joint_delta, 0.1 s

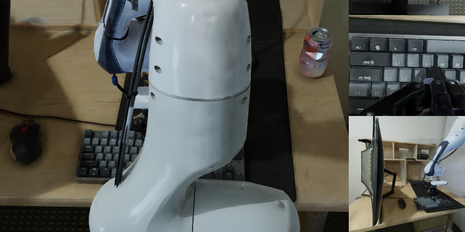R joints -2 18 10 -138 0 137 6, 395 68 54, -34 0 -94, -1 100 0, 0. Camera -409 3 985, 70 4 -71, 5 -100 0

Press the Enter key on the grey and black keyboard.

R478478486493499477466500
